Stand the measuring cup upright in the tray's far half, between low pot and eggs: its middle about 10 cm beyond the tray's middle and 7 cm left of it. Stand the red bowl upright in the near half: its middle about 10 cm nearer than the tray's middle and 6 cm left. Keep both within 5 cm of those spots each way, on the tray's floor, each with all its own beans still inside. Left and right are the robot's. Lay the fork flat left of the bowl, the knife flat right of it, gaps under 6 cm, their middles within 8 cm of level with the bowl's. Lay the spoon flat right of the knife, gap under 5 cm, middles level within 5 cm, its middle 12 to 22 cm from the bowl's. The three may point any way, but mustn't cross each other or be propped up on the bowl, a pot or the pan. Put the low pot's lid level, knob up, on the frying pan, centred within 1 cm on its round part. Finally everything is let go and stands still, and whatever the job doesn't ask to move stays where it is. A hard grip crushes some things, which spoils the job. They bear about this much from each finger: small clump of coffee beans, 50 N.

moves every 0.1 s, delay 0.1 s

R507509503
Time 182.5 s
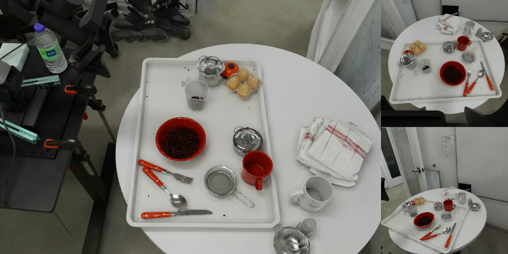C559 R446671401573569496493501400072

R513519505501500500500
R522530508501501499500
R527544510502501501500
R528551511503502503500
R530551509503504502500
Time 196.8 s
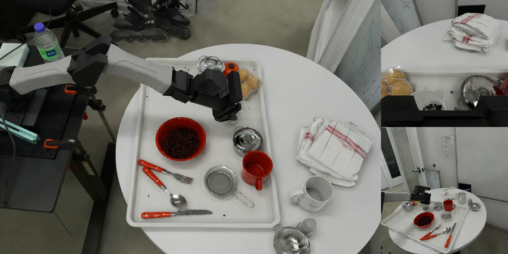C559 R535738407581557511506511401034

hold
R505476500500500496500
R509452500500500492500
R510437499500500490500
R512422498499500488500
R512423499499500488500
R512429500499500488500
R506429497500500491500
R499431494500500494500
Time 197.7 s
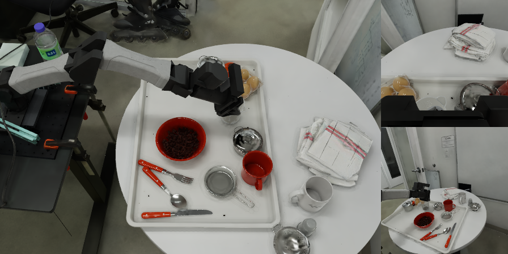C559 R536729407584554511506511401034

R486441487501501498500
R475448479503501501500
R468459472504502503500
R463473468504502506500
R460484468505502508500
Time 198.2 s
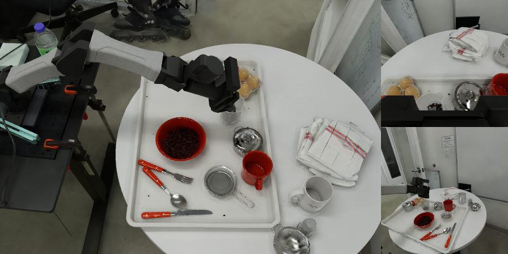C559 R530718402582556511504513401034

R457489473505501509500
R468485484504500506500
R470480485504499505500
R469477483504499504500
R461478479504499506500
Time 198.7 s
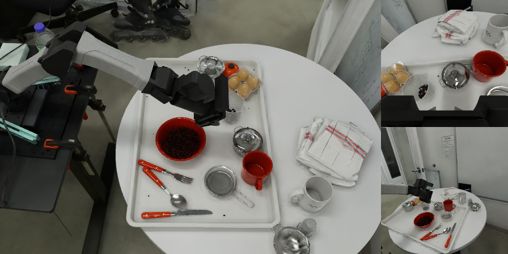C559 R517722392574566512499519402034

R469478481503500504500
R468480479503500504500
R466483480503500505500
R459485479504500507500
R468483484503500505500
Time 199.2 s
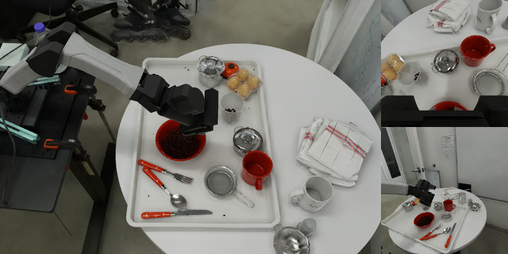C559 R506722383567573514495524403034

R467487483503500505500
R466491484504499506500
R460496483505499508500
R468493486504499506500
R468496486504500506500
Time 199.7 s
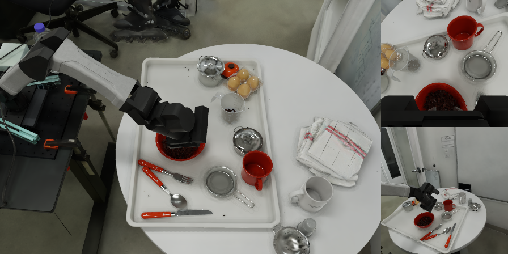C559 R495725374559579517490528405034

R470498489504499506500
R470501491504499507500
R471502491504499507500
R475503492503499506500
R479504494503499505500
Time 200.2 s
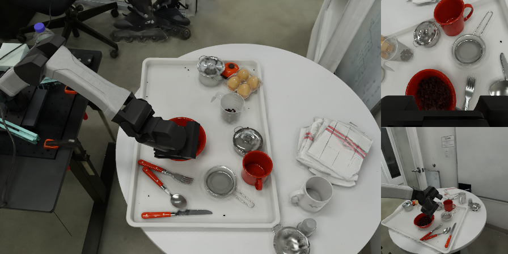C559 R486727369552583520486531406034

R483505496502499504500
R485506497502499503500
R487507497502500503500
R487509497503500503500
R486510497503500503500
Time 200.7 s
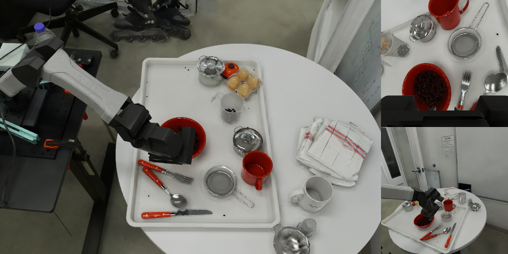C559 R482728366549585521485532406034

R486512497503500504500
R487511499502500503500
R489509501502500503500
R491507502
R492506502
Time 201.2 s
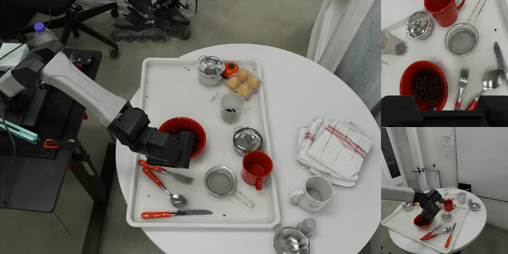C559 R480729365548585522484533407034

R492506502
R492507502
R492506501
R495503500
R498500499
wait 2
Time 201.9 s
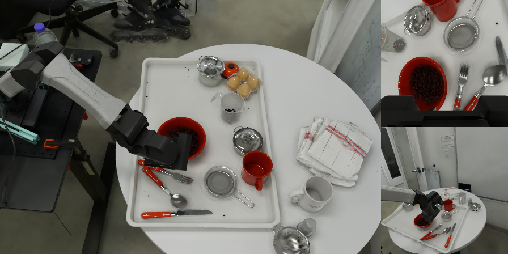C559 R478731366546586523483534407034

hold
R501498500
R501498500
R501498500
R501498500
R502498500
R502497499
R502497499
R513497498499500497500
R523496498498500496500
R533504499498500496500
R537513500499500497500
R526517505
R513523509
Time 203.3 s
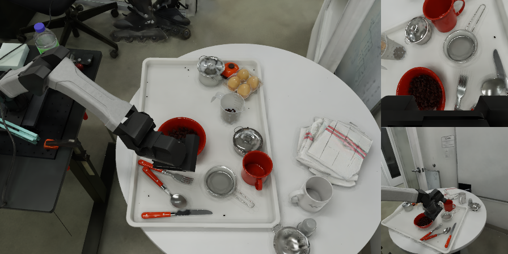C559 R486732364550584522486533407034

R506523509502501503500
R506517505
R505519505
R505518506500502501500
R505517507
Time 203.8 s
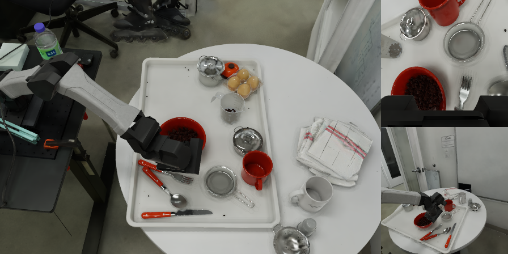C559 R486737366547585524485534407034

R503518508501502501500
R502517507
R504516505
R505518505
R505520506
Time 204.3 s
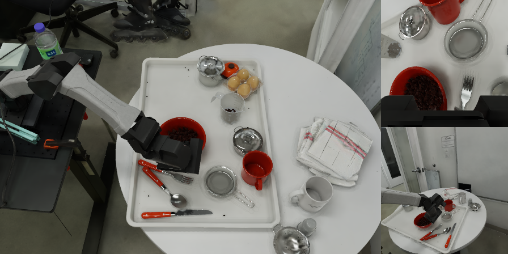C559 R486740367547585524485535407034

R504520506
R503517506
R503514505
R503512504
R503512504
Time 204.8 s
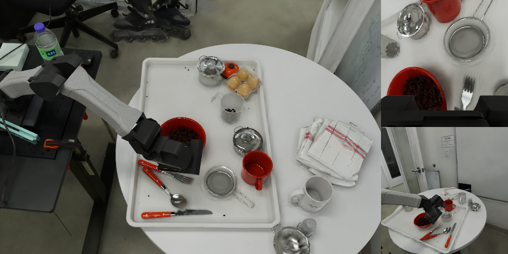C559 R486742367547585524485535407034

R503512504
R502511504
R501508502
R500503499
R501499497
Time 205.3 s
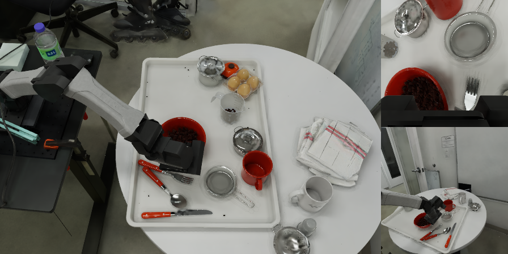C559 R487745369546585525484536408034

R500498497
R500498497
R500498498
R500498498
R500498499
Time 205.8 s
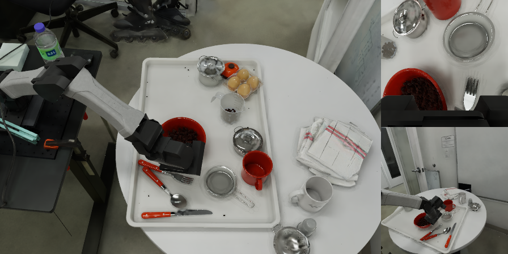C559 R487745369546585524483535408034

R500498499
R500498499
R500498499
R500498500499499500466
R500498500499499500466
R500498500499499500480
hold
R500498499
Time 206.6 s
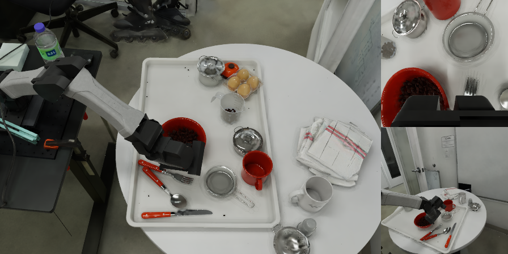C559 R487745369546585524483535408001

hold
hold
hold
hold
hold
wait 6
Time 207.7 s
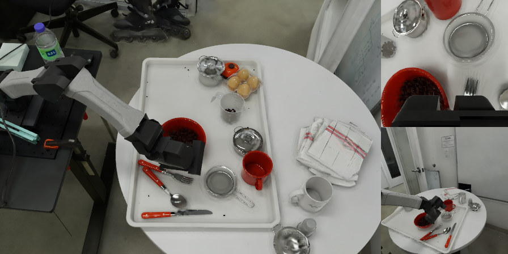C559 R487745369546585524484534407001

hold
hold
R507477498499501495500
R514454494497501491500
R515442494496501490500
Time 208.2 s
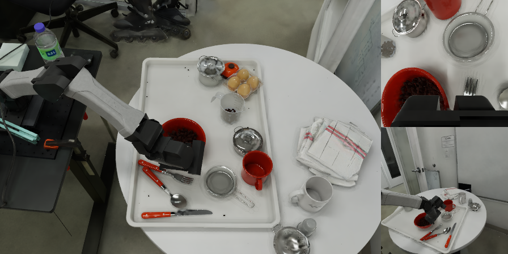C559 R487745368546586523484534407001

R517431494496500489500
R511440509498499490500
R503455525500499493500
R495473533502498497500
R494490543503498499500
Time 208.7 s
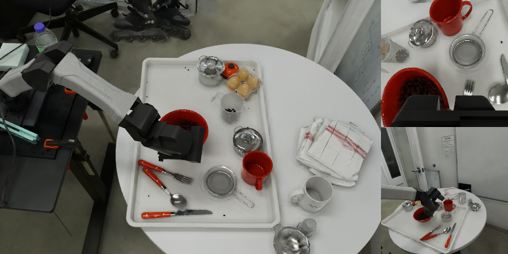C559 R488730369550584520487530406001

R496499545503499498500
R496500546503500497500
R500500542502501495500
R507500536502502493500
R510501529502502492500
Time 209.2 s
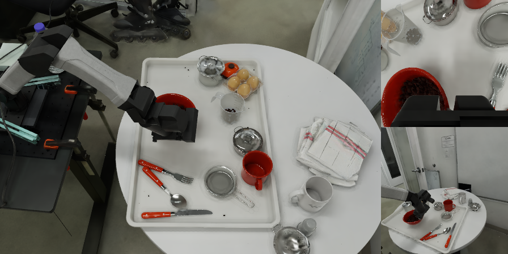C559 R480735388541588525489532406001

R511499521502503492500
R510501513501503493500
R511501509501503494500
R511502507502503494500
R509505507502502495500
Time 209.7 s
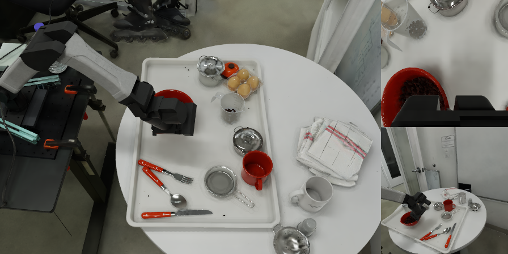C559 R480740394541588525488532406001

R506508507503502496500
R504511508503502497500
R503511508503502498500
R503513508503501498500
R504515507503501498500
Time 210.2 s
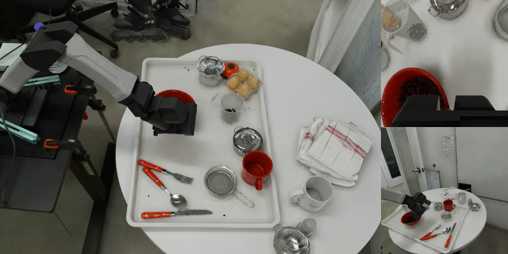C559 R481740395543587524488532406001

R504518506503501498500
R503518507503501498500
R501516507503501499500
R501513507503501499500
R502511507503501499500
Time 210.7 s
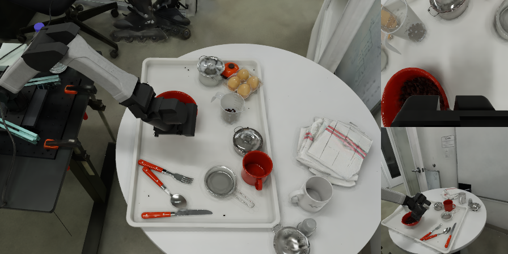C559 R481742395544587524489532406001

R501512507503501499500
R502511507503501499500
R501510506503501499500
R501507505
R501502503
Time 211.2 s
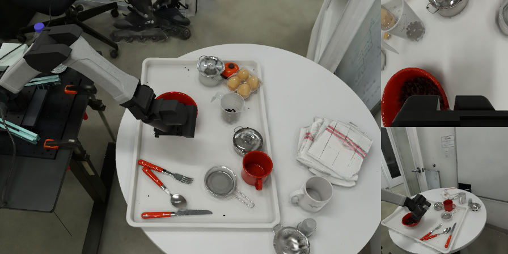C559 R481745396544586524488533406001

R502499502
R500499502
R500499502
hold
hold
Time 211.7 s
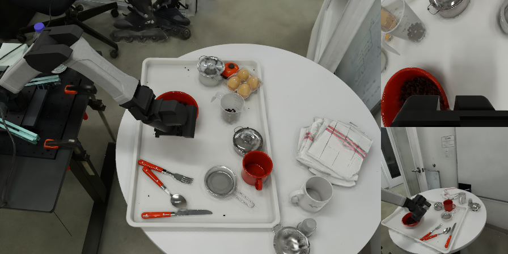C559 R482745396546585525488534407001

hold
hold
hold
R499500500500500500532
R499500500500500500532
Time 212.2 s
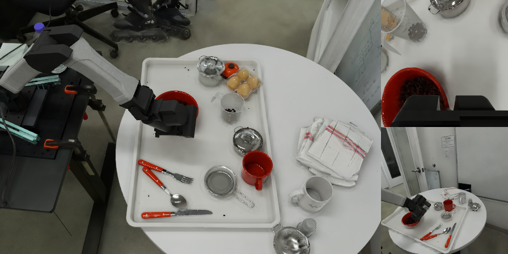C559 R482745396546585526488535407003

R499500499500500500526
R499501498
R499501498
R499501498
R499501498
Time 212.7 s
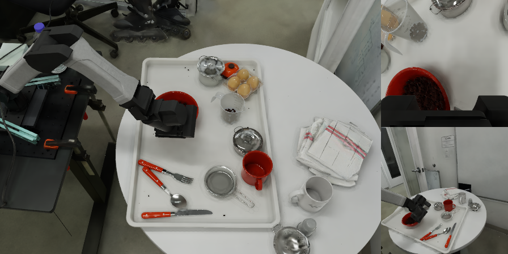C559 R482745397546585527488536407032

R500500497
R500500498
R500500498
R500500498
R500500498
R500499498
R501499498
R501499498
hold
R507480497498500496500
R513461496497500492500
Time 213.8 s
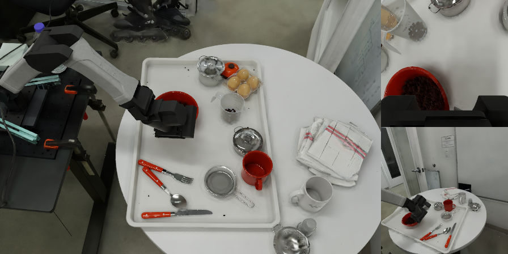C559 R481745397545585526488535407032

R515447492497500491500
R516434487497500490500
R506438481497503494500
R496448476496507498500
R482467467495513504500
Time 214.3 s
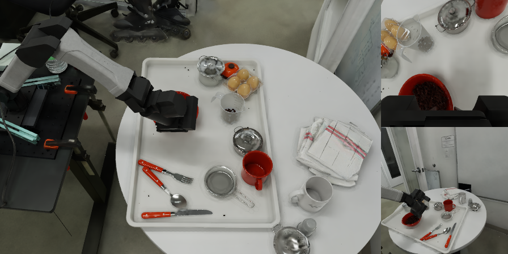C559 R485733394552582523489533406032

R473482463494518508500
R469491461493521509500
R468495462493522510500
R470495461493523510500
R474493460493523509500
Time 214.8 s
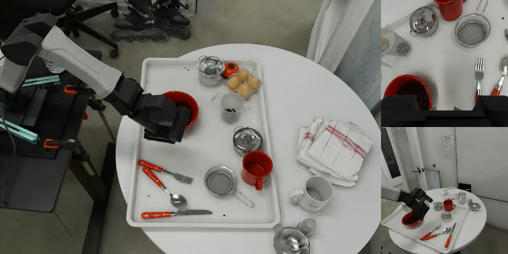C559 R478730381549587505468523408032

R473498461493523509500
R472503465494521510500
R475504474495517509500
R478505479496515508500
R479508483497513508500
